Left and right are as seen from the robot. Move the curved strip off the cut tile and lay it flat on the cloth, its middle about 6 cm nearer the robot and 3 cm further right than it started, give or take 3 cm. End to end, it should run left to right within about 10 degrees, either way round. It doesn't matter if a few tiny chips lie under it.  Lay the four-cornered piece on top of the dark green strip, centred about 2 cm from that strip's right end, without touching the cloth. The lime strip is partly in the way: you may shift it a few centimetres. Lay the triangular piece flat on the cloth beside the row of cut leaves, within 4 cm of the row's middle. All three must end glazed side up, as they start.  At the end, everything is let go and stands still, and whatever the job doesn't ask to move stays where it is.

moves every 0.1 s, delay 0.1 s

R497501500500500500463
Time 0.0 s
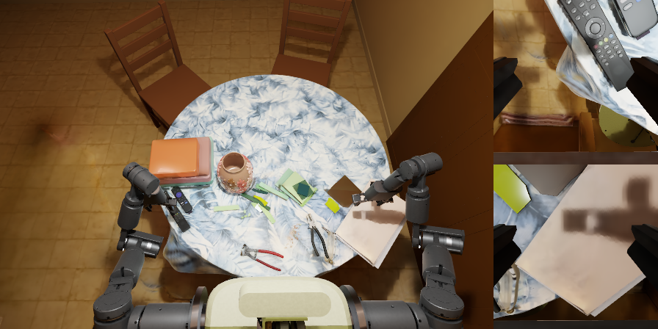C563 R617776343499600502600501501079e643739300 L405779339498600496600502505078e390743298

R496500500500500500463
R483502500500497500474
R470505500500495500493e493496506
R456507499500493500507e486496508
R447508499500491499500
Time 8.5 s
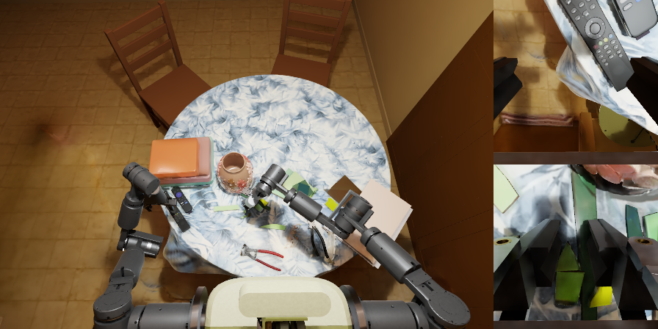C563 R497802357486596523556488582022e572721306 L405779339498600496600502505078e390743298

hold
R499501498500501500500
R499502497
R499504495500502501500
R499505494501504501500
R502503495
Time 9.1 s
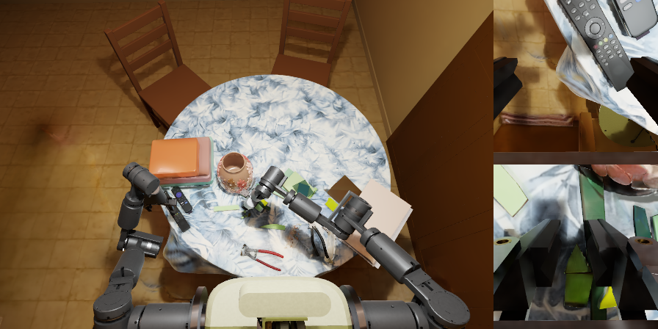C563 R495802355485596524558489581022e572722305 L405779339498600496600502505078e390743298

R505502497
R507502497
R507501497
R504501499
R502501499
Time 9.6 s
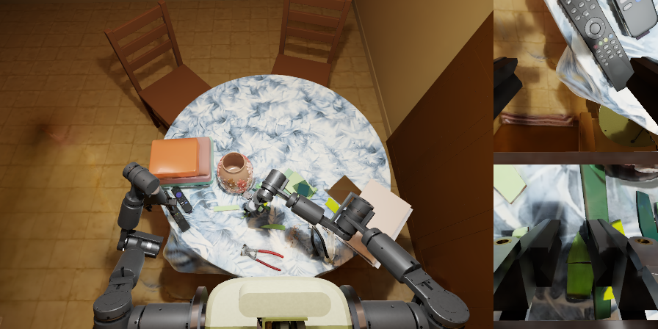C563 R498803354486596525559488580022e575725305 L405779339498600496600502505078e390743298

hold
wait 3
R500502500
R500505500
R500503500500500500488
R500501500500500500488
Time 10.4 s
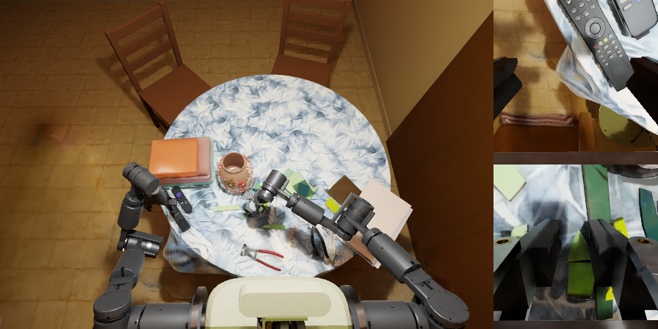C563 R498804354485596525559488580020e576726305 L405779339498600496600502505078e390743298

R500501500500500500491
hold
R500498500
R500497499
R500492499
R500487498
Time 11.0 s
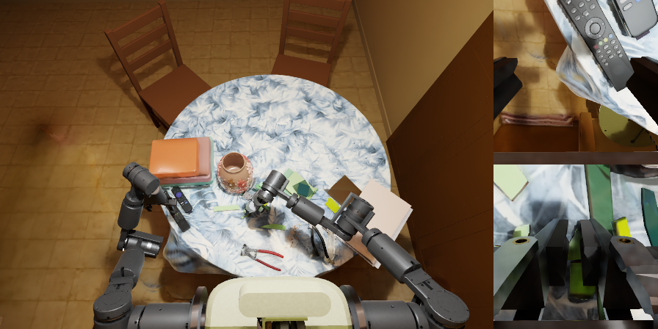C563 R498803353485596525559488580009e575726305 L405779339498600496600502505078e390743298

R497489491498504501500
R493494483497508502500
R489497475496510503500
R487498470495513504500
R487498470495513503500
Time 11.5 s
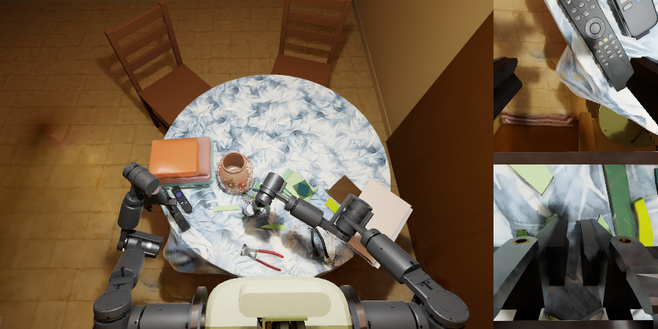C563 R496800345486597522570494571009e574726304 L405779339498600496600502505078e390743298

R487498470495512503500e492501494
R491503479496508502500e496501497
R496507489498504501500
R498507496
R500507499
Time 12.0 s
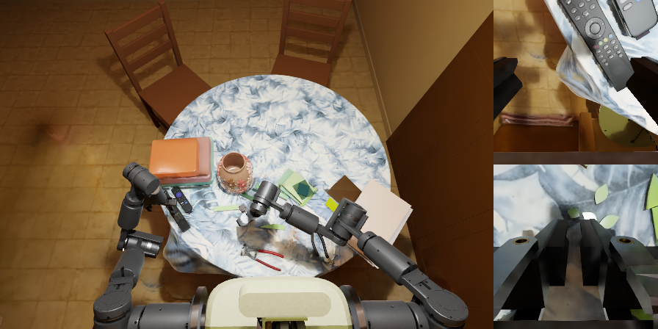C563 R491801334485597518581502558009e571728301 L405779339498600496600502505078e390743298

R500503500
hold
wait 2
R500497501
R501495503500498500500
R507495517500491499500
